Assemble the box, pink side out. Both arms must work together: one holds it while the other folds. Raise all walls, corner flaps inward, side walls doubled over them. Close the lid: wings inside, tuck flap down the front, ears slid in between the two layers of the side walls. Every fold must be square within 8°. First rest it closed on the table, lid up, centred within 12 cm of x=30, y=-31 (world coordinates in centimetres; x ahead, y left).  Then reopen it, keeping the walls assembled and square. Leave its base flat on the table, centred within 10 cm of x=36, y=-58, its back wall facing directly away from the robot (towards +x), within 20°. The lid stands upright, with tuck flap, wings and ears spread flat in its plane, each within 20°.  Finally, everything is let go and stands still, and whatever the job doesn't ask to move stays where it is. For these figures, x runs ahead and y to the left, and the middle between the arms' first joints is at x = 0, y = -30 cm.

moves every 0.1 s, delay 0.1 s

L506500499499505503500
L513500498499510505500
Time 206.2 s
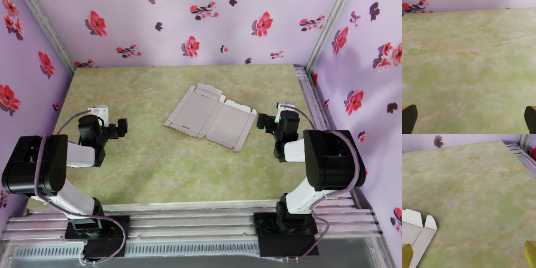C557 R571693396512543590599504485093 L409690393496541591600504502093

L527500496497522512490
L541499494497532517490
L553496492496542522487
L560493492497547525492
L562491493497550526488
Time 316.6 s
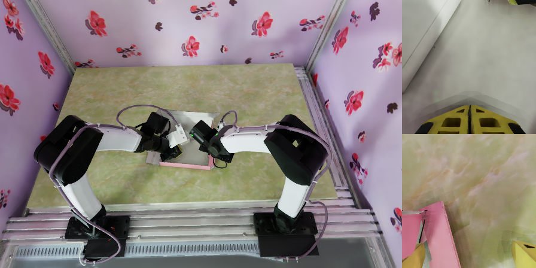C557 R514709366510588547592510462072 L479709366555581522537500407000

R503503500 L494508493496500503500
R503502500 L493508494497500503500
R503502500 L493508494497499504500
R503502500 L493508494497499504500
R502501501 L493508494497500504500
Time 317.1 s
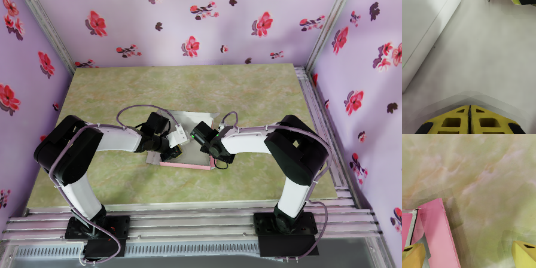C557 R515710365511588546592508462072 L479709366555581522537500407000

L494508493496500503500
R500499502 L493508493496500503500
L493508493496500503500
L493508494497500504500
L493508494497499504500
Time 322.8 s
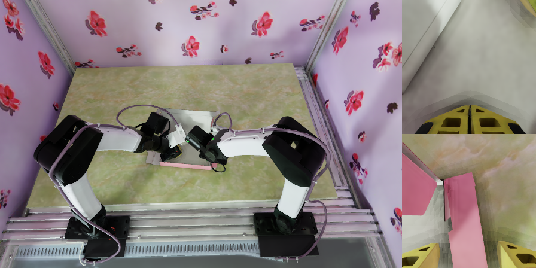C557 R510709361508588547597503477046 L479709366555581522537500407000

R500498497505491494495 L494508493496500503500
R500498500504495495500 L493508493496500503500
R500497502504497497500 L493508494497500504500
R500497503504499497500 L493508494497499504500
R500497503504499498500 L493508494497499504500
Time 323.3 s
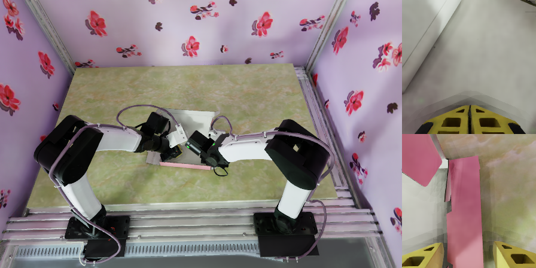C557 R510710359507587548599499487040 L479709366555581522537500407000

R501497502504500498500 L493508493496500503500
R501497502504500498500 L493508493496500503500
R500497502504500498500 L494508493496500503500
R500498502 L493508494497500504500
L493508494497499504500
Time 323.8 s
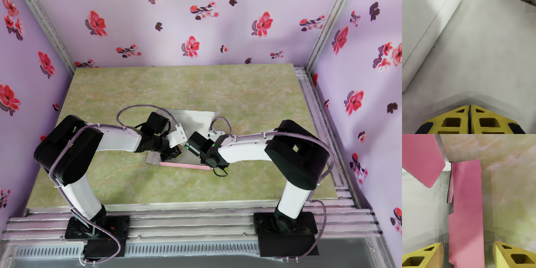C557 R510709359508585551599498487040 L479709366555581522537500407000

L493508494497499504500
L493508493496500503500
L493508493496500503500
L493508494496500503500
L493508494497499504500
L493508494497499504500
L493508494497499504500
R500501499499500500495 L494508494496500503500
R500501499499500500495 L493508493496500503500
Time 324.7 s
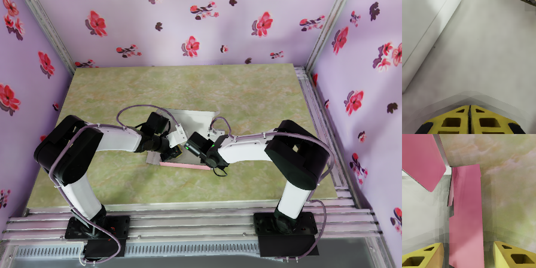C557 R510709360509585552599498487039 L479709366555581522537500407000

L494508493496500503500
L493508494497500504500
L493508494497499504500
L493508494497499504500
R500501499499500500492 L493508493496500503500
R500501499499500500492 L493508493496500503500
L494508493496500503500
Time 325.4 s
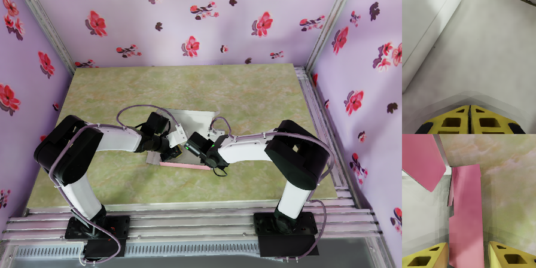C557 R510709360509585552599498487030 L479709366555581522537500407000

L493508494497499504500
L493508494497499504500
L493508494497500504500
R500501499499500500495 L494508493496500503500
R500501499499500500495 L493508493496500503500
L493507494497500503500
L493508494497500504500
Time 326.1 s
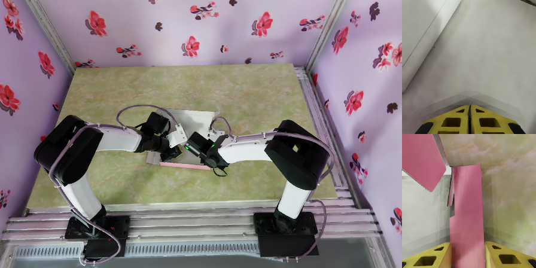C557 R510709360509585552599498487025 L479709366555581522537500407000

L493508494497499504500
L493508494497500504500
R500500499500500501500 L493508493496500503500
R499500500500500502500 L494508493496500503500
R499500500500500506500 L493508494497500503500
R499499499501500510500 L493508494497499504500
R497498498501499514500 L493508494497499504500
R496497499501499517500 L493508494497500503500
R495496500502499518500 L493508494496500503500
R494496500502498519500 L493508494497499503500
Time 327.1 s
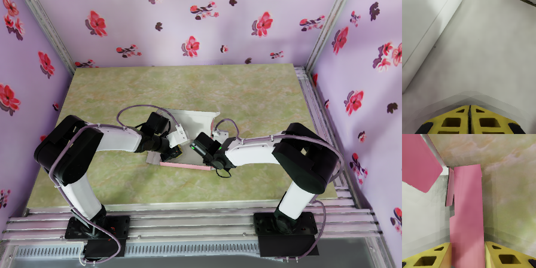C557 R511709359498585553598511486025 L479709365556580521536500407000

R493495501503498518500 L493508494497499504500
R492493502503498517500 L493508494497499504500
R490492502503498513500 L492508494497499504500
R489492502502498511500 L492508494497499504500
R489491503502498507500 L492508494497499504500
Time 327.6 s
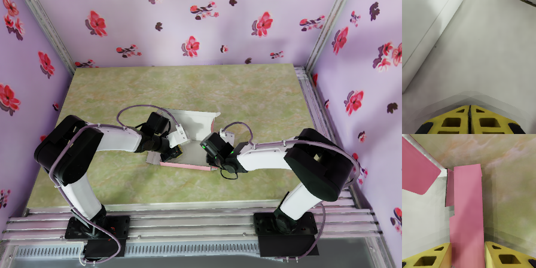C557 R511709359486583554596525486025 L479709365556580521536500407000

R488491503502499504500 L492508494497499504500
R487490503502499501500 L492508494497499504500
R486490504501499498500 L492508494497499504500
R486491504500499495500 L492508494497499504500
R489495504500499491500 L492508494497499504500
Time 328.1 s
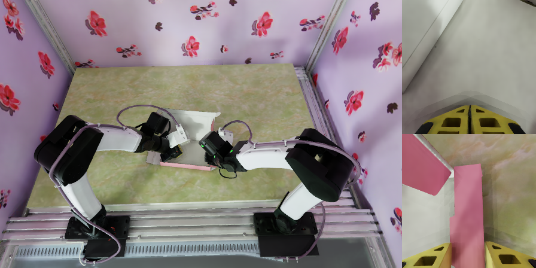C557 R508706359485584553596525487025 L479709365556580521536500407000

R493498504500500488500 L492508494497499504500
R496499503501500486500 L492508494497499504500
R496499503501500486500 L492508494497499504500
R496499503501500486500 L493508494497499504500
R496499503502500488500 L493507494497499504500
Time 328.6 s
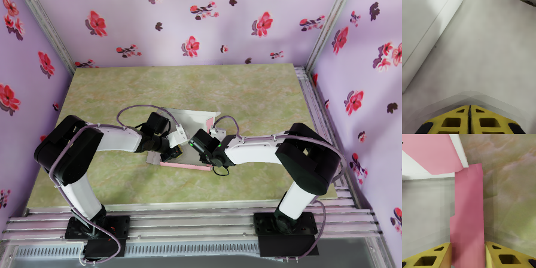C557 R506707359497586551599511487025 L479709365556580521536500407000

R496499503502500489500 L492507495497499504500
R497498503502500492500 L493507495497499504500
R497498503502500494500 L493507494497499504500
R497498503503500496500 L493507494497499504500
R497498504503500497500 L492507495497499504500
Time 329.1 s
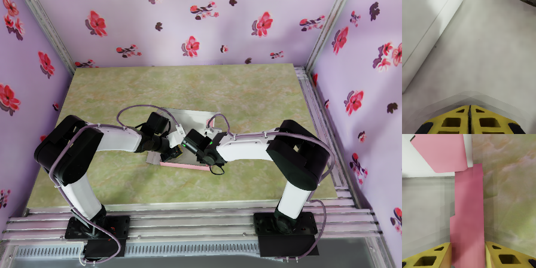C557 R506707359504587550599503487025 L479709365556580521536500407000

R497498504503500497500 L492508494497499504500
R496497504503500498500 L493508494497499504500
R497498503503500498500 L493507495497499504500
R498498503 L493507494497499504500
R498498503 L492507494497499504500
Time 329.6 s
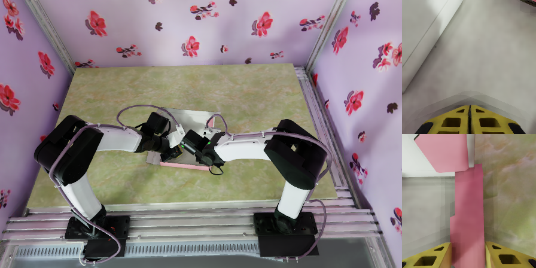C557 R506707359506586551599501487025 L479709365556580521536500407000

R498498503 L492507495497499504500
R498498503 L493508494497499504500
R498498503 L493507495497499504500
R498498503 L493507494497499504500
R499498503 L493507494497499504500
R499498503 L492508495497499504500
R499498503 L492507495497499504500
R499498503 L493507494497499504500
R499498502 L493507495497499504500
R499498501500501500500 L493507495497499504500
R500498500499501499506 L492507494497499504500
R501498498497501498506 L493507495497499504500
R503496497497502498506 L493507495497499504500
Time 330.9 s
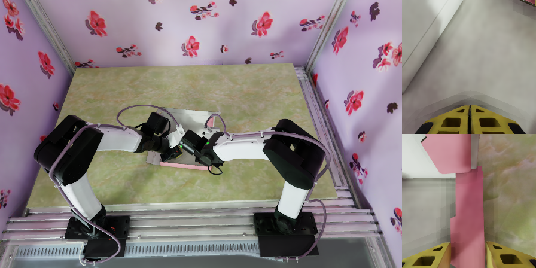C557 R505706360507586551599500487029 L479709365556580521536500407000

R505497493496502497500 L493507494497499504500
R507496492496501497500 L493507494497499504500
R509495490496501497500 L493507494497499504500
R513499487495501497492 L493507494497499504500
R515500487495501497492 L493507495497499504500
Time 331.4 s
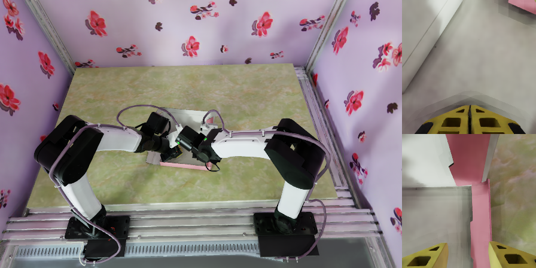C557 R503703361506585552599501487031 L479709365556580521536500407000

R515501487495501497492 L493508494497499504500
R514502487496501498500 L493507494497499503500
R514505488496501498500 L493507494497499504500
R513509488496501498500 L493507494497499504500
R513513488496501498500 L493507494497499504500
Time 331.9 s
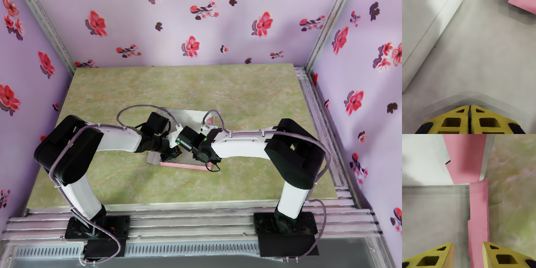C557 R503703361507585552599500487022 L479709365556580521536500407000

R513517487495501497500 L493507494497499504500
R512519488496501498493 L493507494497499504500
R510520489496501498493 L493508494497499504500
R511521489496502497493 L493507494497499503500
R511521489495502497500 L493508494497499504500
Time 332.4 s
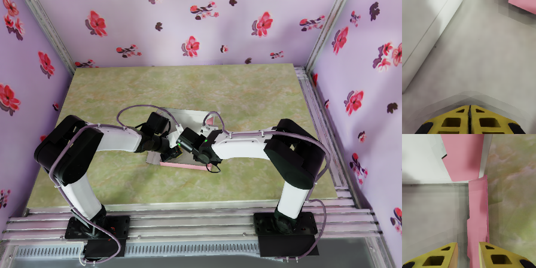C557 R503704361506585552599501487015 L479709365556580521536500407000

R512520489495502497495 L493507494497499504500
R514518488495501497500 L493507494497499504500
R515517488495501496500 L493507494497499503500
R516517488495501496500 L493507494497499504500
R515516488495501496500 L493508494497499504500
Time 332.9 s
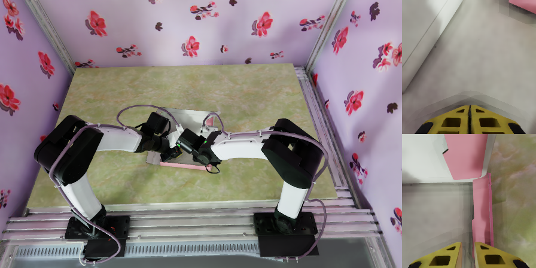C557 R503705361506585553599501487008 L479709365556580521536500407000

R516516488495501496500 L493507494497499504500
R516516488495501496500 L493507494497499503500
R516516488495501496500 L493507494497499504500
R514513489495501496500 L493507494497499504500
R508508493496501498500 L493508494497499504500
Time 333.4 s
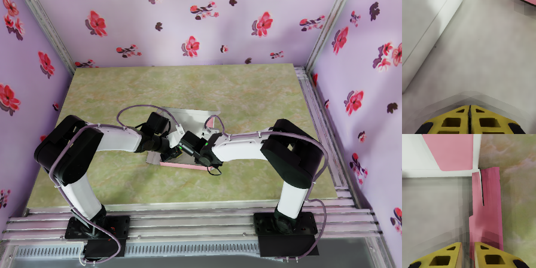C557 R505707360507585552599500487008 L479709365556580521536500407000

R508507493496501498500 L493507494497499503500
R507506493496501498500 L493507494497499504500
R506506493496500498500 L493508494497499504500
R506506493496500498500 L493507494497499504500
R506506493496500498500 L492508494497499504500
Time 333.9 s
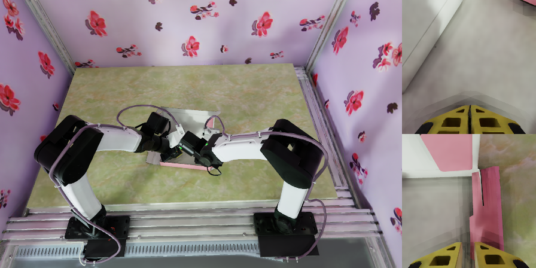C557 R505707360507585552599501486008 L479709365556580521536500407000

R506506493496500498500 L492507494497499504500
R506506493496500498500 L493507494497499504500
R505506493496499498500 L493507494497499504500
R505506492496499498500 L493507494497499504500
R505506492496499498500 L493507494497499504500
R505506493496499498500 L493507494497499503500
R505503493496500498500 L493507494497499504500
R505501493496499497500 L493507494497499504500
R503495495496499498500 L493507494497499504500
R502489496496499498500 L493507494497499504500
R501485496496499497500 L493507494497499503500
R500481497496499498500 L493507494497499504500
R501481498498499499514 L493507494497499504500
R501481499499500500514 L493507494497499504500
R503482499500500501525 L493507494497499504500
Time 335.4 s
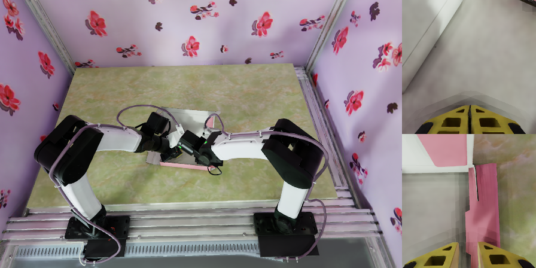C557 R506707358510587548599496486018 L479709365556580521536500407000

R501482500502500503517 L493508494497499504500
R498482503503500505518 L493507495497499504500
R498484504504500506510 L493507494497499504500
R495487505504500506506 L493507494497499503500
R493489507504500506500 L493507494497499504500
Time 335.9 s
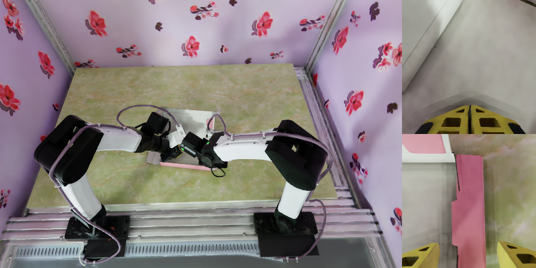C557 R511707355514588546599492486047 L479709365556580521536500407000

R489488509505500507500 L493508494497499504500
R487486511505500508500 L493507494497499504500
R487486511505500507500 L493507494497499504500
R486485511505500508500 L493507494497499504500
R486484512505500508500 L493507494497499504500
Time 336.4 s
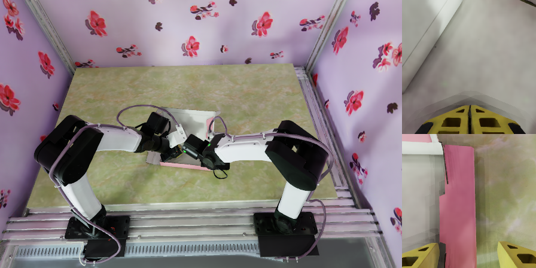C557 R512708354515588545599490486048 L479709365556580521536500407000

R486484512505500508500 L493507494497499504500
R486484512505500508500 L493507494497499504500
R486485511505499507500 L493507494497499503500
R487486509505499506500 L493507494497499504500
R489489507503499504500 L493507494497499504500
R492493505502499503500 L493507494497499504500
R495496503 L493507494497499504500
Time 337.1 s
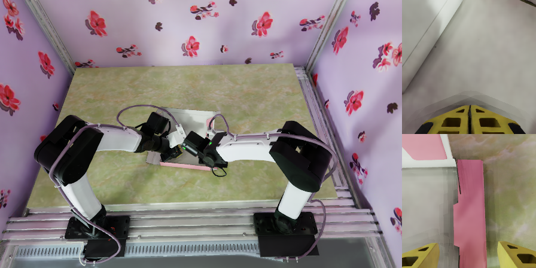C557 R509705356510587548599496485048 L479709365556580521536500407000

L493507494497499504500
L493507494497499504500
L493507494497499504500
R502501500 L493507494497499504500
R502501501 L493507494497499504500
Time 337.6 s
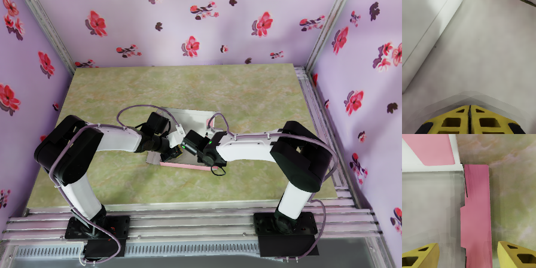C557 R508705357509587549599498486048 L479709365556580521536500407000

R504502502500500500494 L493507494497499504500
R506504502500500499494 L493507494497499503500
R506508501500500499494 L493507494497499504500
R506512500 L493508494497499504500
R506516498 L493507494497499504500
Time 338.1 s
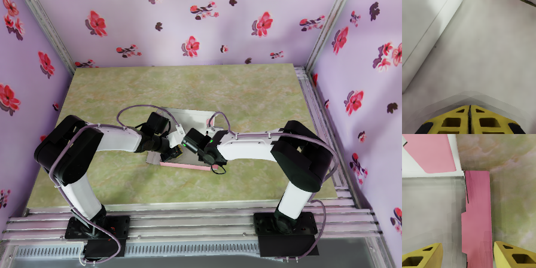C557 R508704359508587550599499486041 L479709365556580521536500407000

R507519497 L493507494497499504500
R508518496498500497500 L493507494497499504500
R508517495498500497500 L493508494497499504500
R508517495497500496488 L493507494497499504500
R508516495497501496488 L493507494497499504500
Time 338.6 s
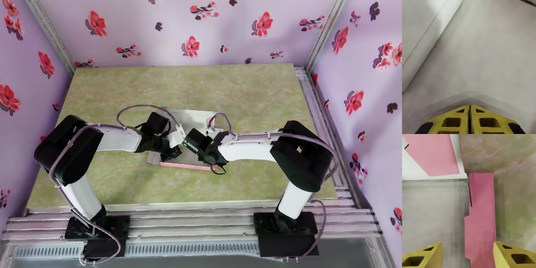C557 R508705359506586551599501486038 L479709365556580521536500407000

R508516495497501496494 L493507494497499504500
R509516495497501496500 L493507494497499504500
R508515495497501496500 L493507494497499504500
R507512495497501496500 L493507494497499503500
R503507497499500498494 L493507494497499504500
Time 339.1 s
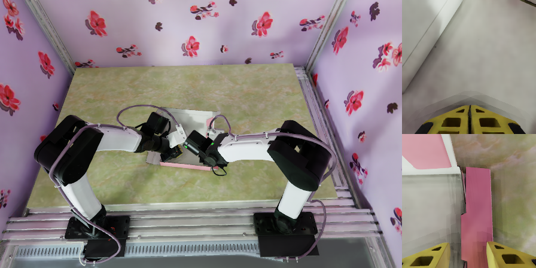C557 R510708358509587549599498486029 L479709365556580521536500407000

R502503498499500499494 L493507494497499504500
L493507494497499504500
L493508494497499504500
L493507494497499504500
L493507494497499504500
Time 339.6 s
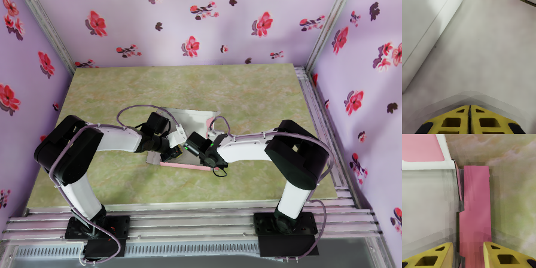C557 R510709358509587549599497486024 L479709365556580521536500407000

R500499500500500501500 L493507494497499503500
L493507494497499504500
R499498500501500504500 L493507494497499504500
R499497500501500507500 L493507494497499504500
R498494501502500509500 L493507494497499504500
R495489503503500512500 L493507494497499504500
R493487503503500513500 L493507494497499503500
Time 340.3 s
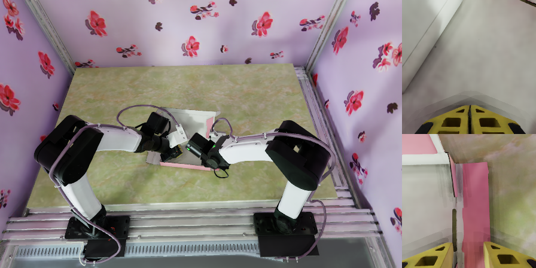C557 R511710357506588548599501486024 L479709365556580521536500407000

R492486503503500512500 L493507494497499504500
R491485504503500510500 L493508494497499504500
R490485504503499508500 L493507494497499504500
R491484505503500505500 L493507494497499504500
R491484505503500502500 L493507494497499504500
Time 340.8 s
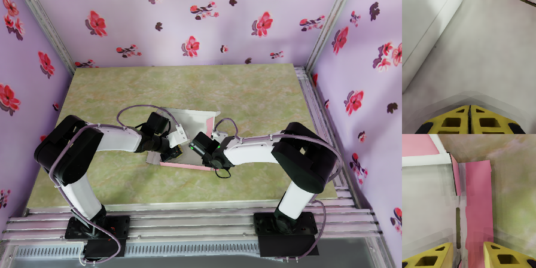C557 R510710357501588547599507486024 L479709365556580521536500407000

R491484505503500501500 L493507494497499504500
R491484505503500500500 L493507494497499504500
R495488504502500497504 L493507494497499504500
R496491502501500494500 L493507494497499504500
R497494501501500492510 L493507494497499504500
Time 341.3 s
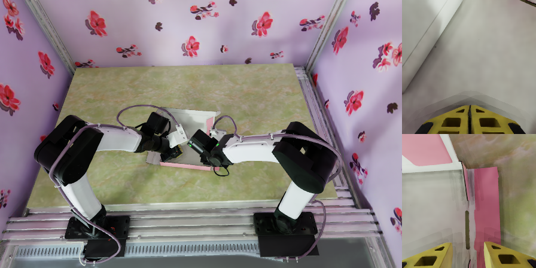C557 R508708358500588548599508486026 L479709365556580521536500407000

R498495501501501490508 L493507494497499504500
R499495501502501491505 L493507494497499504500
R499494502502502492500 L493507494497499504500
R498493503503502494500 L493507494497499504500
R496492504503502495500 L493507494497499504500
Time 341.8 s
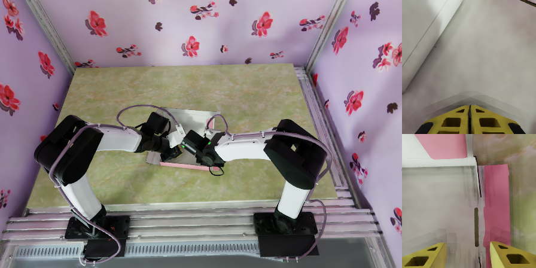C557 R505708358505588547599501487035 L479709365556580521536500407000

R496492504503502496500 L493507494497499504500
R497492504503501497500 L493507494497499504500
R499492503503501497500 L493507494497499504500
R500493503503501497500 L493507494497499504500
R500493503503501497500 L493507494497499504500
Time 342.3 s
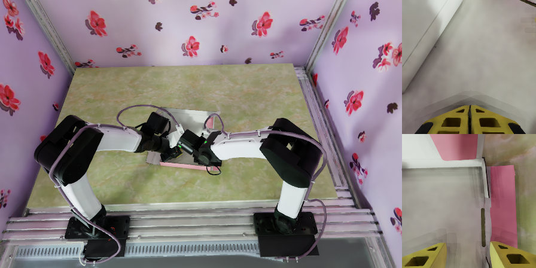C557 R504708358506588546599500487035 L479709365556580521536500407000

R500493503503501497500 L493507494497499503500
R500493503503501497500 L493508494497499504500
R500493503504501497500 L493507494497499504500
R500494503503501498500 L493507494497499504500
R502496502 L493507494497499504500
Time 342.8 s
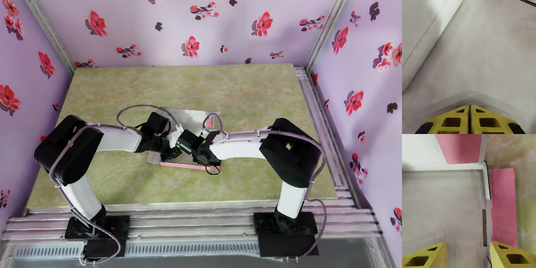C557 R503707359507587548599499486035 L479709365556580521536500407000

R503498501 L493507494497499504500
L493507494497499504500
L493507494497499504500
L493507494497499504500
L493507494497499504500
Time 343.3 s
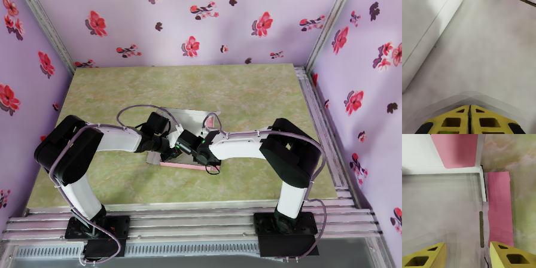C557 R504706359509587549599498486035 L479709365556580521536500407000

R502499500 L493507494497499504500
R505498499 L493507494497499504500
R513495497 L493508494497499504500
R519493495 L493507494497499504500
R523492494497501501500 L493507494497499504500
R522490496495502503500 L493508494497499504500
R517493498489504504500 L493507494497499504500
R512499495484504506500 L493507494497499503500
R506501494481505507500 L493507494497499504500
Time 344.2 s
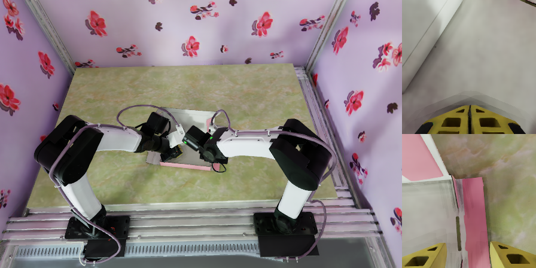C557 R511705359512589545598497480035 L479709365556580521536500407000

R500500494480504508500 L493507494497499504500
R497504493483503507500 L493507494497499504500
R498511490485501505500 L493508494497499504500
R499517488488500503500 L493507494497499504500
R498518490491499503500 L493507494497499504500
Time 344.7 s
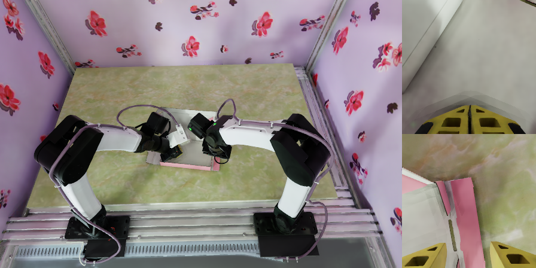C557 R513704360510595531596499473035 L479709365556580521536500407000

R497518493494499503500 L493507494497499504500
R498518494495499503500 L493507494497499504500
R498515495496499503500 L493507494497499504500
R498512495496499504500 L493507494497499504500
R497510495497499504500 L493507494497499503500
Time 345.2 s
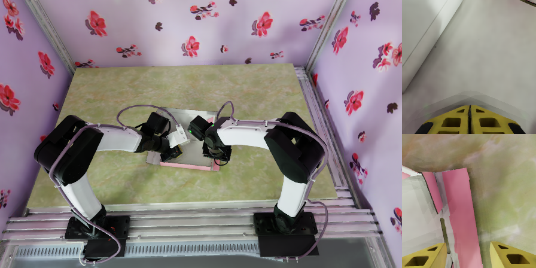C557 R513708359512596527596496473035 L479709365556580521536500407000

R497509495497499504500 L493507494497499504500
R498509495497499504500 L493507494497499504500
R498508495497499504500 L493507494497499504500
R498506496497499503500 L493507494497499504500
R497503498498499503500 L493507494497499504500
